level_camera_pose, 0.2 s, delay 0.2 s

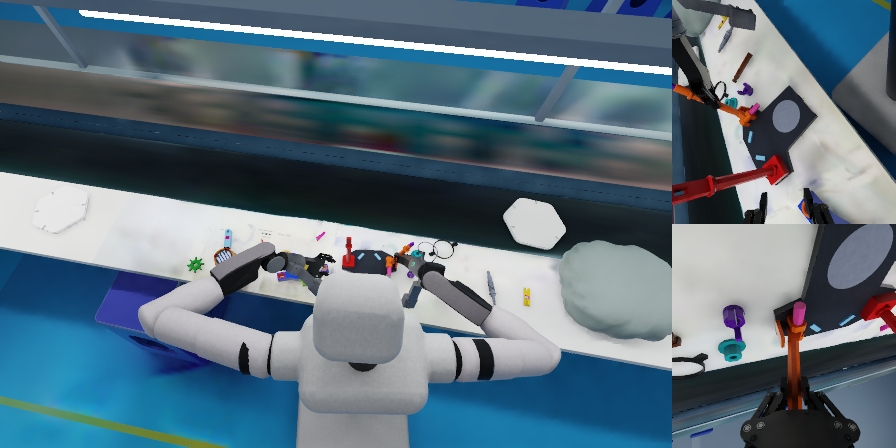R 204 1187 506, -20 77 61, -96 -29 5, 16. L -54 1176 459, 63 75 20, -50 58 -64, 46. Camera 1297, -2 88 47, 100 2 0
R551797376480577561404471505016 L486794365563575520450558436046

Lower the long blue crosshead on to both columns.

R551797376480577561404471505000 L469794366567572518477543413046
